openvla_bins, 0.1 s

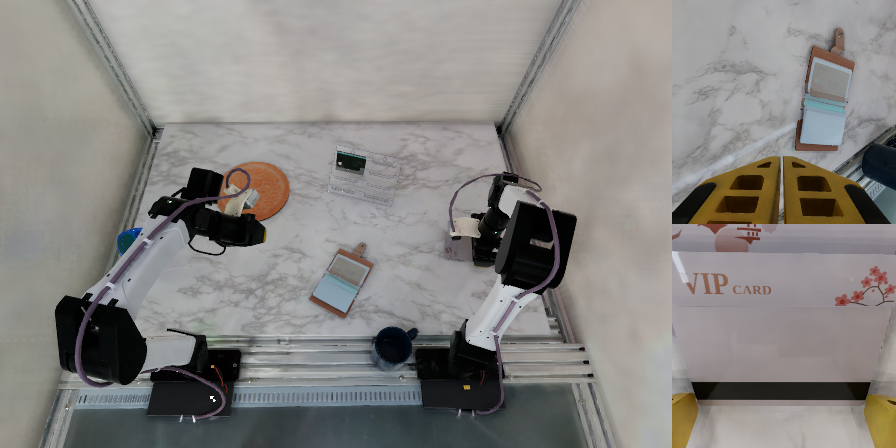R 387 62 1059, -1 50 86, 12 -86 50, 85. L -170 32 897, 60 23 77, 80 -6 -60, 0. Camera 954, 1 -51 -86

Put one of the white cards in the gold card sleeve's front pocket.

128 126 124 128 128 128 226 128 128 128 128 128 128 0
